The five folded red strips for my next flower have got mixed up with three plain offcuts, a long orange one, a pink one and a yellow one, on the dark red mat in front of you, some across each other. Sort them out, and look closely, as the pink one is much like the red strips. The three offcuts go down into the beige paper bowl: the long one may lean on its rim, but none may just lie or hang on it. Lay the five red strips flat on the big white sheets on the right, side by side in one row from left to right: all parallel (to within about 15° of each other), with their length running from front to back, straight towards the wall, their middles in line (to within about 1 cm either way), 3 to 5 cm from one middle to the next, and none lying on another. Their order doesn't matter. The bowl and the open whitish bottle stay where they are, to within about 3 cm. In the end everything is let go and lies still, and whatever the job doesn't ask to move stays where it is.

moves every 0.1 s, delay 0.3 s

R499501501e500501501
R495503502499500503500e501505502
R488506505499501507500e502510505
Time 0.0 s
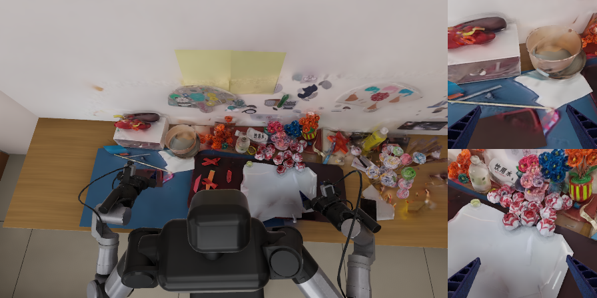C569 R590788312467558574592503539104e591730200 L405786334517556581598502478103e392761216

R482509508498501510500e502514508
R475511511497501512500e503519512
R468513513496500514500e503523516
R461514515494500517500e503526519
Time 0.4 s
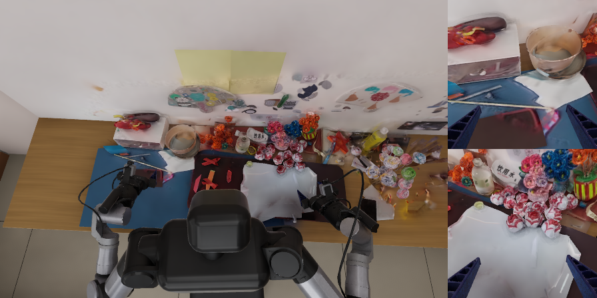C569 R587789314463557574592510538104e591733202 L405786334517556581598502478103e392761216

R455514517493499519500e503528524
R448513517492498519500e502530528
R441513516490496519500e501530532
R435511515488494519500e500530537
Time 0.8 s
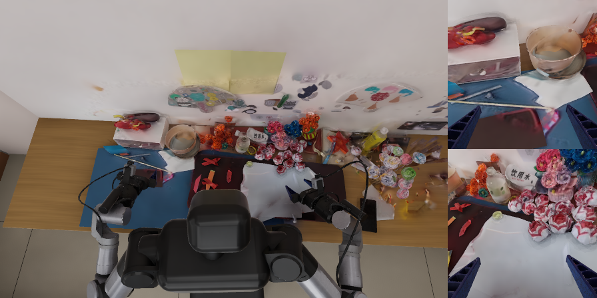C569 R573795319452552570588533535104e592742209 L405786334517556581598502478103e392761216

R431509514486493518500e499529542
R426506511485491517500e497527545
R424504506484489514500e495524549
R425504500482488511500e493520551
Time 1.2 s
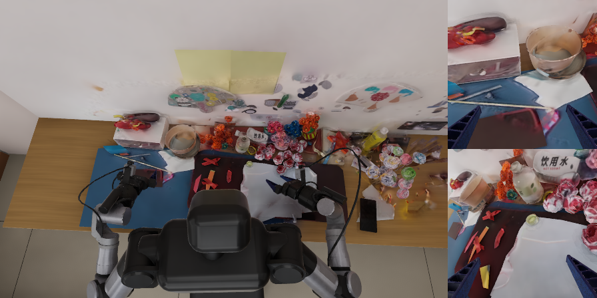C569 R549800326434547559572561532104e593754222 L405786334517556581598502478103e392761216

R427503495482487508500e491516553
R430503490482486504500e489512555
R435504485482486500500e487507557
R443505482482486495500e485501557
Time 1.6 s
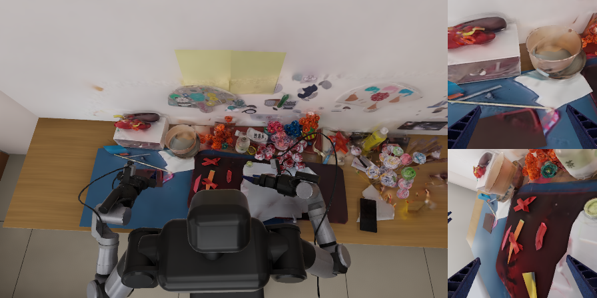C569 R519802328418544537554581523104e591763242 L405786334517556581598502478103e392761216

R452509480483487491500e483496557
R461511481486488487500e482491555
R471515482488489483500e481487552
R481516486490491481500e480483549
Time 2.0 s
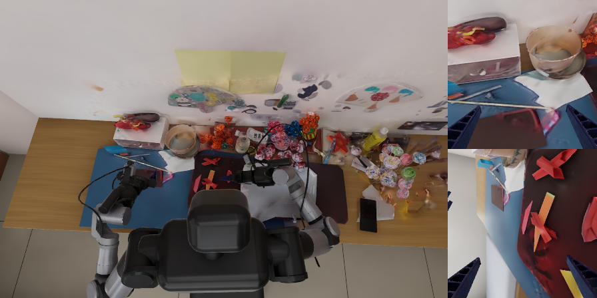C569 R494804323415552508552585509104e587765265 L405786334517556581598502478103e392761216

R492518490493494479500e480479545
R501518496496497477500e481477540
R508517502498499476500e480475537
R513515508500500477500e480473534
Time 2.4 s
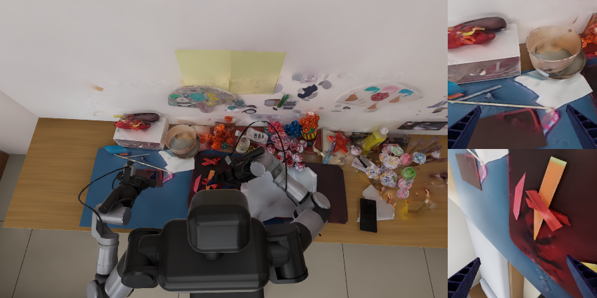C569 R483810316430570487570571502104e580759286 L405786334517556581598502478103e392761216

R517513514503502478500e482472529
R521510518505504478500e483473525
R522507520506504480500e484474521
R521504522506504483500e485476517
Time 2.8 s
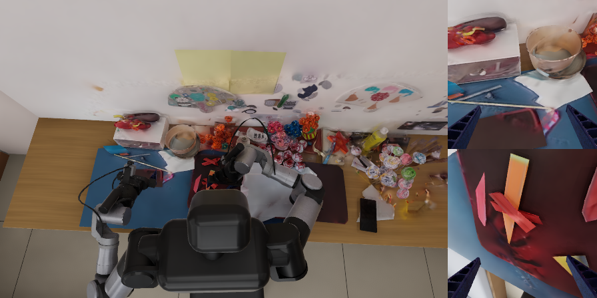C569 R487817317456589484590544499104e573749300 L405786334517556581598502478103e392761216

R520501523507505485500e487479514
R518499521507505487500e490481511
R515498517506503490500e492485508
R512499514504502493500e494489505
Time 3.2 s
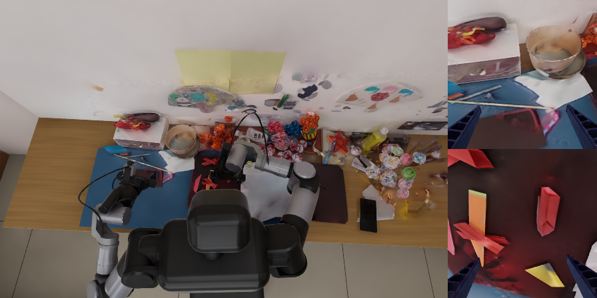C569 R496820325481598493598518494104e567739308 L405786334517556581598502478103e392761216

R507499509502502496500e496494503
R503499504e498497501
hold
hold
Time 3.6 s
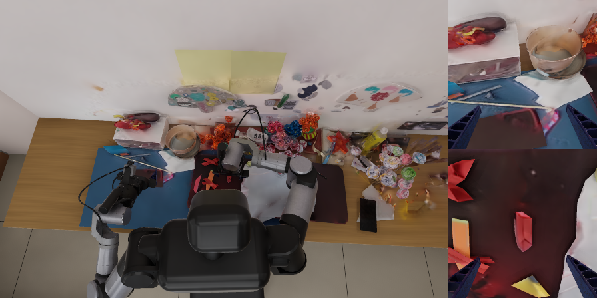C569 R501819331494600500599506490104e564734312 L405786334517556581598502478103e392761216

hold
hold
R499501500500500500460
R499503501500500500460
R499503501500499500460
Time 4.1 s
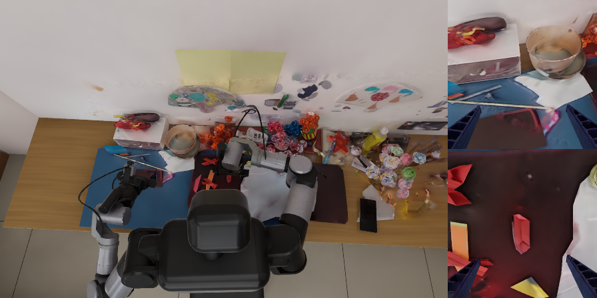C569 R502819332494600500599506489104e564733312 L405786334517556581598502478103e392761216

R500503501501499500463
R500504501501500500475
R500504501500500500490
R500503500
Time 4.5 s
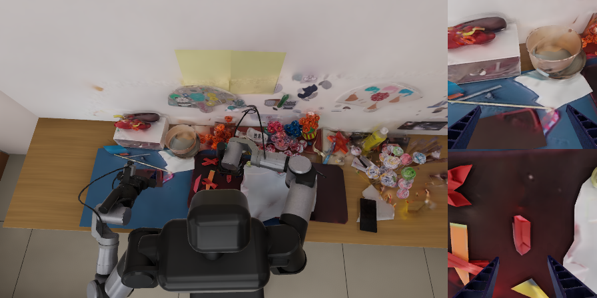C569 R502820332495600500599505490052e563734312 L405786334517556581598502478103e392761216

R500503500
R499504500
R500505501
R500504501
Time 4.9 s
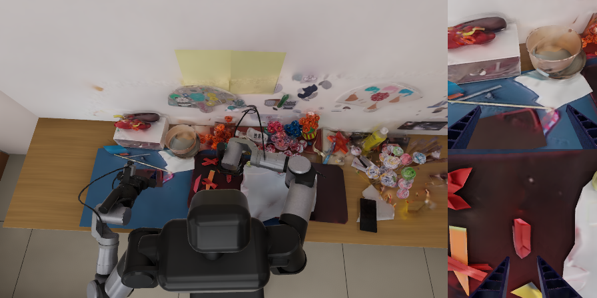C569 R502820333495600501599505490034e563734312 L405786334517556581598502478103e392761216

R500504501
R499504501500499500500
R500504501
R500504500
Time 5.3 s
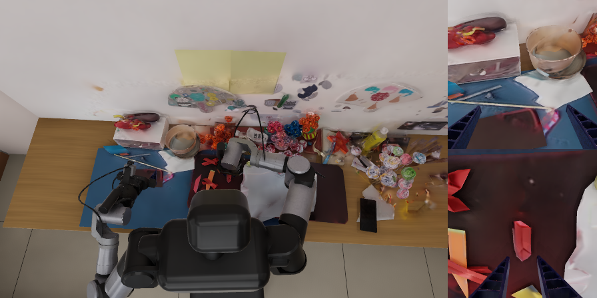C569 R501822333495600501599505490034e562734312 L405786334517556581598502478103e392761216

R500504500
R500504501
R500504501
R500504501
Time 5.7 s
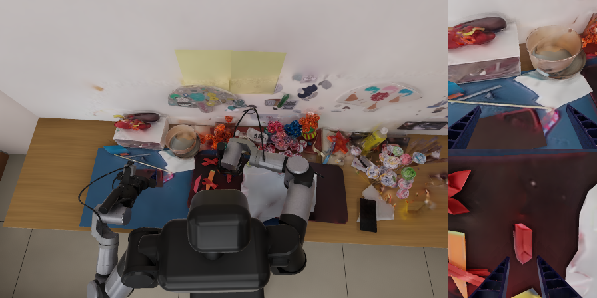C569 R501823333495600501599505490034e562735312 L405786334517556581598502478103e392761216

R500504501500499500500
R500504501
R500504500
R500504499
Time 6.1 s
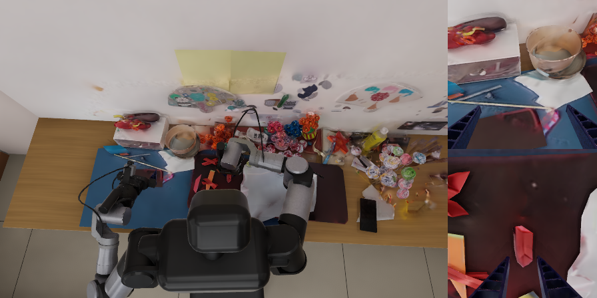C569 R501824334495600501599505491034e561736312 L405786334517556581598502478103e392761216

R500504499
R500505499
R500505500
R501504500
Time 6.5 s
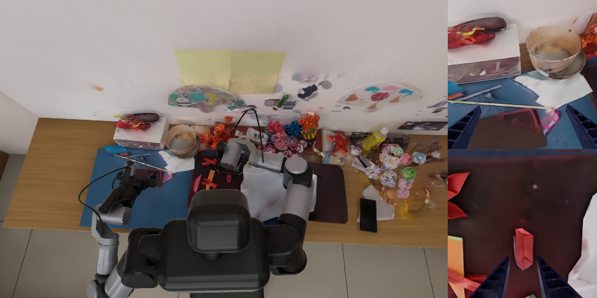C569 R501825334495600501599505491034e561736312 L405786334517556581598502478103e392761216

R501504500
R500504500
R500505499
R500504499
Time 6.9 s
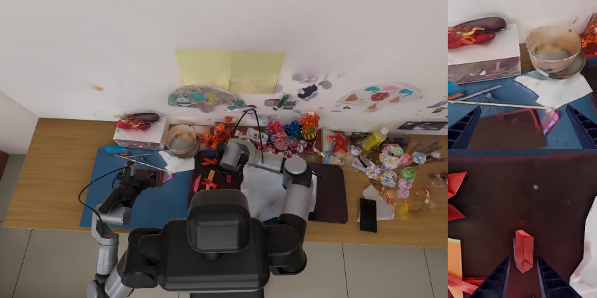C569 R501826334495600501599505491034e561737312 L405786334517556581598502478103e392761216

R501504499
R500504500
R500505500
R500505500
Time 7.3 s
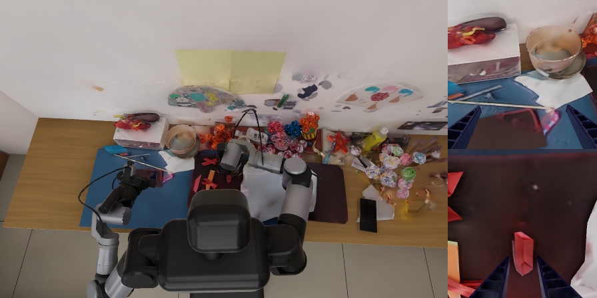C569 R501827334495600501599505491034e560737311 L405786334517556581598502478103e392761216

R500504499
R500500500
hold
R500499500
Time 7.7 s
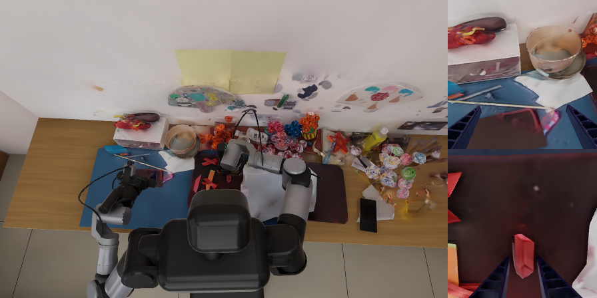C569 R501828334495600501599505491034e560738311 L405786334517556581598502478103e392761216

hold
R500501500500500500492
R500502500500500500492
R500502500500500500483
R499501500500500500486
R499495499500500500487
R499489499500500501488
R509475499500493498488
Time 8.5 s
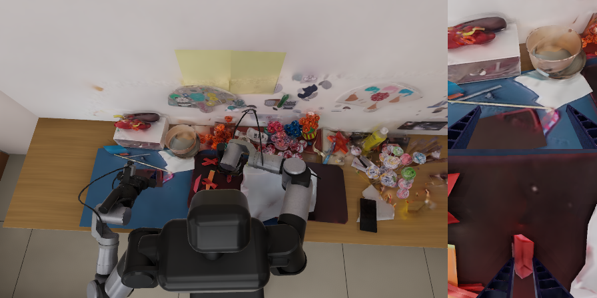C569 R501828334495600501599505491023e560737311 L405786334517556581598502478103e392761216

R519465498501487494490
R520461498501491496490
R520462496500497499490
R513477499
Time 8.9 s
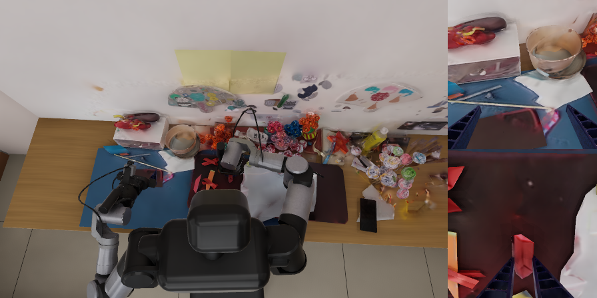C569 R504822333498600500600502497023e562734312 L405786334517556581598502478103e392761216

R503492501
hold
hold
hold
